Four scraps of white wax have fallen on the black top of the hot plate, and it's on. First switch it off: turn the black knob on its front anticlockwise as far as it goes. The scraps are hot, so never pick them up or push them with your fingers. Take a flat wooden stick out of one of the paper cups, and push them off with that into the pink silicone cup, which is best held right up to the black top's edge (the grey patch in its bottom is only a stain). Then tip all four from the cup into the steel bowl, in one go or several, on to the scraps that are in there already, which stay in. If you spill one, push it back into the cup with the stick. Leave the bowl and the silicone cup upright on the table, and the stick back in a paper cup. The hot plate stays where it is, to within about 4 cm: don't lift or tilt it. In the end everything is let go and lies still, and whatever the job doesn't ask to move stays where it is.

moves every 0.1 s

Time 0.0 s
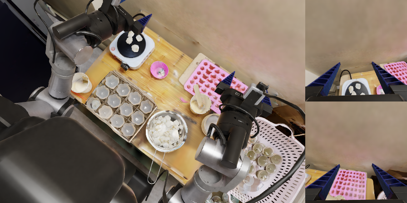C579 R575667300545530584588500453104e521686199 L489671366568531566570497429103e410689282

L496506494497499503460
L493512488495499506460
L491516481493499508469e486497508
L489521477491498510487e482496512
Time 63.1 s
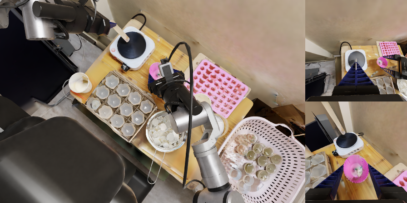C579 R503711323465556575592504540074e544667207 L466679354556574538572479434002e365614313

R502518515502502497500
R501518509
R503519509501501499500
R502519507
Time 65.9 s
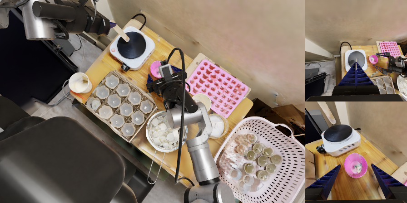C579 R505723327468555577593500538099e539671209 L466679354556574538572479434002e365614313

R508473482500501500500
R508476485
R510475488502502500500
R516473488502505501500
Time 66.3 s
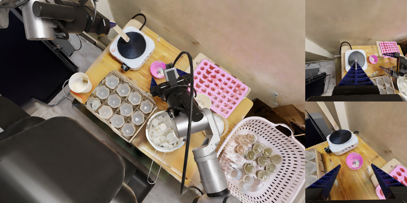C579 R510713320471554579594500535099e544668202 L466679354556574538572479434002e365614313

R519471488503505501500
R519471489503505500500
R520472489502506500500
R519471490503506500500
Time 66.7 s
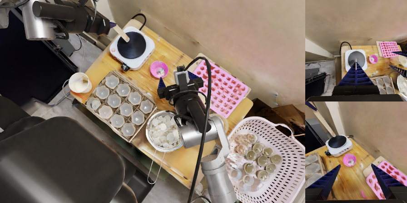C579 R519701316477551583596500526099e548665194 L466679354556574538572479434002e365614313

R512482494502504500500
R513483493502504500500 L505499495499500498499
R519477490502506501500 L510497489498501497499
R523473489503507500500 L513496486498502497499
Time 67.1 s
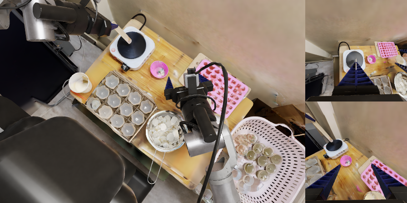C579 R526693312484549586598500519099e550663189 L469679351558573537571476434002e365615314

R513483494502504500500e500500491 L509497491
R515486493502505500500e499501490 L514496486498502498499
R521481489502507501500 L522494479496503497499
R526478487503508500500 L527492475496504496499
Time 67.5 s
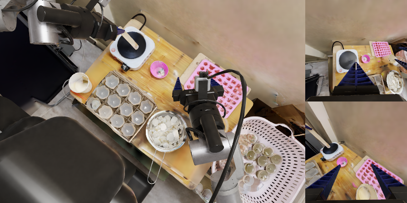C579 R534685308492546588600500510099e550662184 L476677345562572532568471433002e368619316

R515486492502505500500 L516495485497502497499
R517489491502506499500 L517498485498503499499
R525485488503509499500 L524499481498504500499
R530484486503510499500 L529497479498504499499
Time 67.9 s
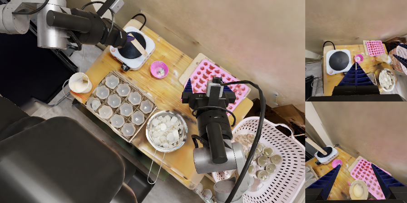C579 R543680304502543590600499498099e550660178 L485676337564572526564467431002e375625320

R517490491502506500500 L517498488
R518491491502506500500 L518500488499503501499
R526488487502509500500 L524501483498505502499
R532486485503511499500 L529499480498506502499
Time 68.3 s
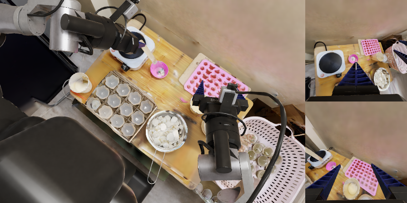C579 R553675299513540591599499486099e549660173 L494675331565573521561467428002e385631324

R518491491502506499500e494505493 L518500489499503501499e523513505
R518493491502506500500e494505494 L519500488499503501499e523513504
R525488488503509500500 L525501485499504502499
R531486485503511499500 L529500481499505502499
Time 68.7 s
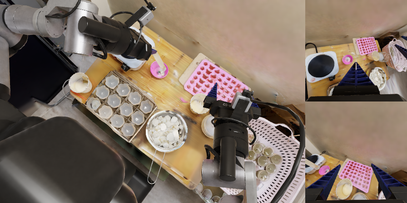C579 R563671295524537590597499474099e547661170 L503675325564575516558467425002e397635326

R519491491502507499500 L517500489499503501499
R518492491502507500500 L518500489499503501499
R525489487503509500500 L525501484499504502499
R531486485503510499500 L529501480499505502499
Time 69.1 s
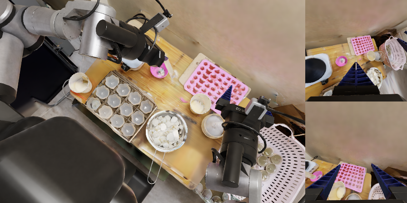C579 R573667290535534587593499463099e546661168 L513675318563577511554466423002e408637326

R519492491502506500500 L517501490500503501499
R512494494502505500500 L518501489500503502499
R514495493502506500500 L526501484499504502499
R516493493502505500500 L530500480499506502499e536505492
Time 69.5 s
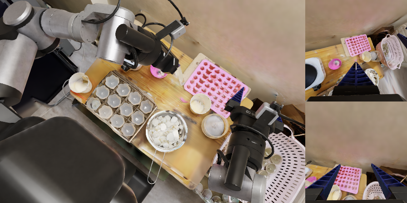C579 R579665287542531585590500456099e545662167 L521675313563578507551466421002e418637325

R509496496 L527501483499505503499e534504491
R503499498 L525499484498503501499
L521500488499503501499
L516502490499503502499
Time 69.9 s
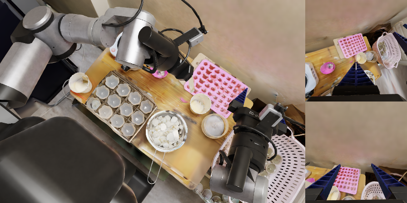C579 R581664286544531584589500454099e545662166 L532676306560580501546466418002e431638321

L513501492
L510501493500502501499
L508501494
L507501495
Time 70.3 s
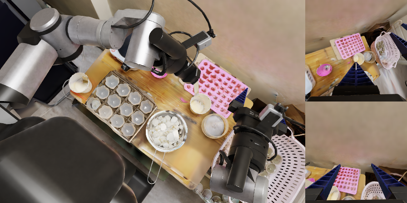C579 R582664286544531584589500454099e545662166 L536676303560580500545466417002e436637320

L506501495500501501499
L506501496
L506501496499501501499
L505501496
